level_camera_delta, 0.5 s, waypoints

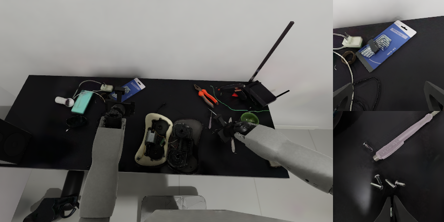R 299 879 329, -23 93 29, 79 0 61, 4. L -224 720 434, -8 61 79, 99 16 -3, 89. Base. Camera 893, 0 88 47, 100 0 0

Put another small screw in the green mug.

R498500496500500500497 B500500500
